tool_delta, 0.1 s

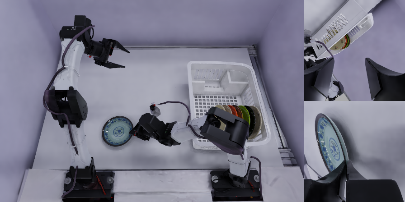R -90 936 374, -60 64 49, 69 72 -9, 5. L -117 683 594, 68 69 24, 31 -57 76, 55. Camera 968, 0 87 50, 100 0 0

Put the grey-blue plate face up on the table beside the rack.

R502496502503501500515 L500500500500500500499
